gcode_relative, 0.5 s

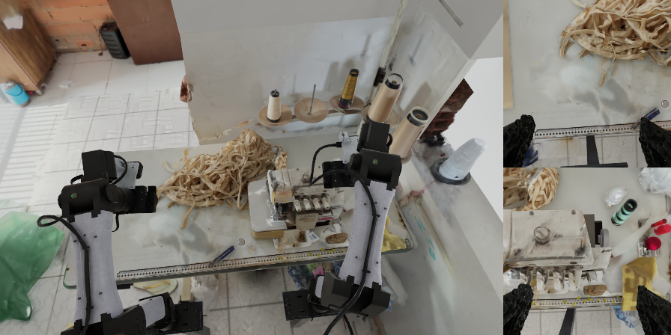R 270 -306 311, 46 -3 -89, -5 -100 1, 85. L 264 248 294, 41 -5 -91, -8 -100 2, 88. Camera -111 -36 990, 54 -3 -84, -10 -99 -2

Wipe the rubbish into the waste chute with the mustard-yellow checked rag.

T1 G91 G1 X-26.5 Y-56.4 Z-31.7 A0.0 B6.1 C0.3 S66.8
T2 G91 G1 X-24.1 Y-46.1 Z-47.9 A1.6 B4.0 C-11.6 S73.5
